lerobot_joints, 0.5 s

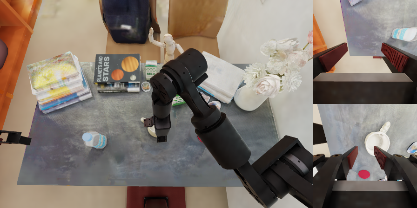R joints -37 104 86 -70 10 116 -53, 417 -20 126, -5 -1 -100, 100 7 -5, 45. L joints 51 72 -96 -112 -49 142 -49, 367 465 211, -3 -1 -100, 0 -100 1, 86. Camera 303 1 764, 33 -1 -94, -1 -100 1
{"right_j1.pos": -37.4, "right_j2.pos": 103.6, "right_j3.pos": 86.3, "right_j4.pos": -69.6, "right_j5.pos": 10.4, "right_j6.pos": 115.8, "right_j7.pos": -53.2, "right_grip.pos": 52, "left_j1.pos": 51.2, "left_j2.pos": 71.7, "left_j3.pos": -96.0, "left_j4.pos": -112.3, "left_j5.pos": -49.0, "left_j6.pos": 142.3, "left_j7.pos": -49.3, "left_grip.pos": 100}

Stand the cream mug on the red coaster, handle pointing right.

{"right_j1.pos": -37.7, "right_j2.pos": 104.0, "right_j3.pos": 85.9, "right_j4.pos": -67.9, "right_j5.pos": 10.2, "right_j6.pos": 113.8, "right_j7.pos": -53.2, "right_grip.pos": 33, "left_j1.pos": 51.2, "left_j2.pos": 71.7, "left_j3.pos": -96.0, "left_j4.pos": -112.3, "left_j5.pos": -49.0, "left_j6.pos": 142.3, "left_j7.pos": -49.3, "left_grip.pos": 100}
